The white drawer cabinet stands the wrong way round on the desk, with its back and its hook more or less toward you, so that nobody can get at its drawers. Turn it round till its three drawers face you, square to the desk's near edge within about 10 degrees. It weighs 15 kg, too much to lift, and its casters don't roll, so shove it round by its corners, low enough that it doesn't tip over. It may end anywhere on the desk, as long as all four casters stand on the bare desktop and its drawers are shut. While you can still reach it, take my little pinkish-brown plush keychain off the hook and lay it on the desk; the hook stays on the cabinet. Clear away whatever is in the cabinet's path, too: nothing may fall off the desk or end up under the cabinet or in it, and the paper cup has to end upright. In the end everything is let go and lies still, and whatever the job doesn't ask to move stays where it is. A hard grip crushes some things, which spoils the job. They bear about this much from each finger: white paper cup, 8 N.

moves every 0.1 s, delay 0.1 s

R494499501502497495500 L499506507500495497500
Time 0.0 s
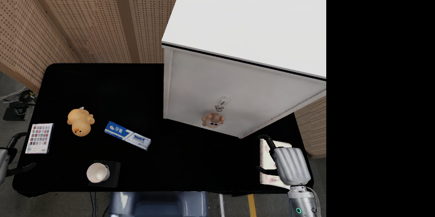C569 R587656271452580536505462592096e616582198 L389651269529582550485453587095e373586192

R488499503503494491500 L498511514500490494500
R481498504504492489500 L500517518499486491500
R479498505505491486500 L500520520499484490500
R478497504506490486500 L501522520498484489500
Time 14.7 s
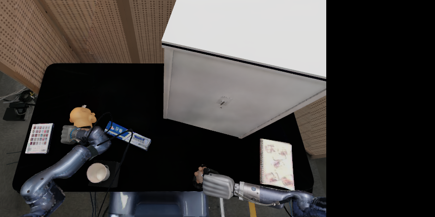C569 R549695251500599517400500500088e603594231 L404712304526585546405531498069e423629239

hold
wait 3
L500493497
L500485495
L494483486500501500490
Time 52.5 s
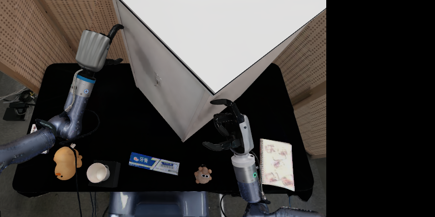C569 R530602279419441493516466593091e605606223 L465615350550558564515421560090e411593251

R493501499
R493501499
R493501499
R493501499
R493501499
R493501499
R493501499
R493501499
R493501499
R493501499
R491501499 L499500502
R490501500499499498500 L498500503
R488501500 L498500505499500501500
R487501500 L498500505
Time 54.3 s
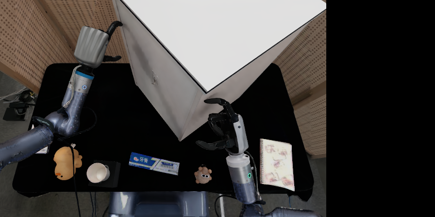C569 R526601280418443495518467593091e604607225 L464614352549560563516423562090e412592251

R485501502 L499500506498500501500
R486501502498499499500 L500499506
R486500502 L501500506498501502500
R485501502498500499500 L501500506
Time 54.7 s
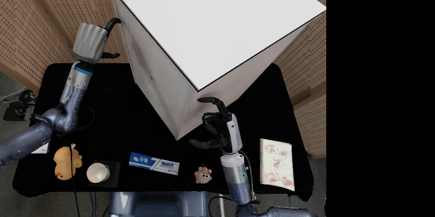C569 R522601281417444497518468593091e602609226 L462614355549562561516425564090e412591251

R486501503 L501500506498501502500
R486501503498499499500 L502500506
R486501503499500498500 L502500506498500502500
R486501503 L503499505
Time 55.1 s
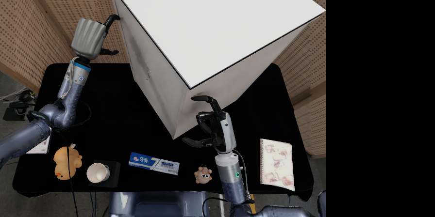C569 R518601282417445499520469593091e600611228 L461614358548564560516426566090e413590251

R487502503 L503499505498501502500
R487502503499500499500 L504500505
R486502504 L504500505498501502500
R486502504498500499500 L504499505
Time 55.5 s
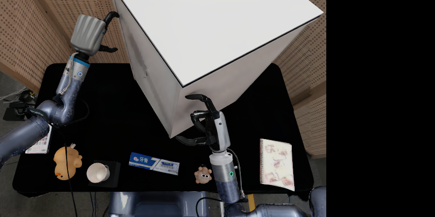C569 R515601283416445500521469593091e597614229 L460613360547566559517428567090e414589252

R487502504 L504499505498500501500
R487502504 L505500505
R487503504499500498500 L505500505498501502500
R486503504 L505499505
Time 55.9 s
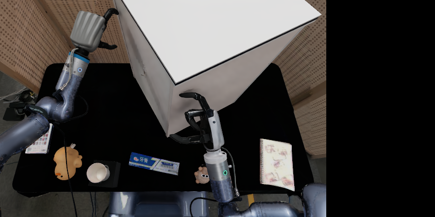C569 R511601284416446502522470593091e594616231 L459613363546568558516430569090e415589252

R487503505499501499500 L505499505498501502500
R486503505 L506499505
R487503505 L506499504498500501500
R488503505499500499500 L506500504
